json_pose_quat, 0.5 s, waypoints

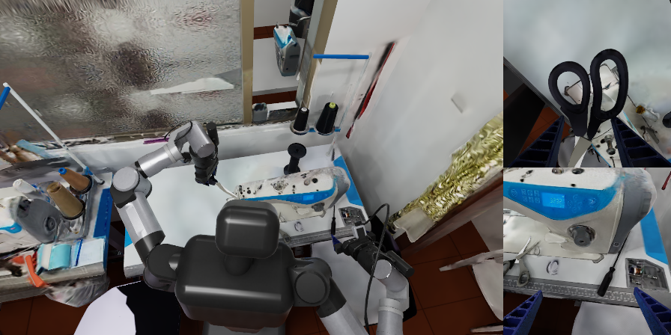R 247 -408 216, 76 32 -57, 39 -92 1, 103. L 401 160 303, 0 0 -100, 94 -34 0, 55. Camera -169 -45 1369, 52 3 -86, 8 -100 1
{"right": {"position": [0.247, -0.408, 0.216], "rotation": [0.090, -0.867, -0.180, -0.455], "gripper": 0.103}, "left": {"position": [0.401, 0.160, 0.303], "rotation": [0.001, -0.818, -0.575, -0.001], "gripper": 0.055}}

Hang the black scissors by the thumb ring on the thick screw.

{"left": {"position": [0.417, 0.027, 0.298], "rotation": [-0.001, -0.676, -0.737, 0.002], "gripper": 0.014}}
